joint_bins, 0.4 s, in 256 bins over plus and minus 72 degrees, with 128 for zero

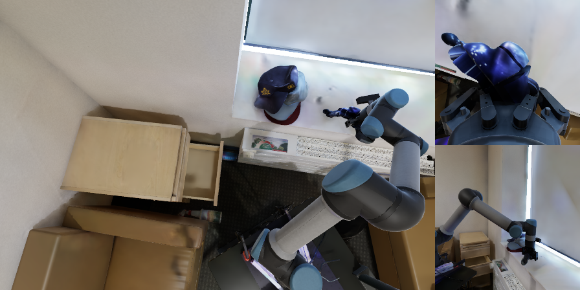R joints -250 -49 79 -120 -90 -51, 365 -629 105, -1 1 -100, -34 -94 0, 13. Camera 377 134 1226, 21 -12 -97, -51 -86 0

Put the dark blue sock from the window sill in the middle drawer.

128 127 127 129 128 128 1
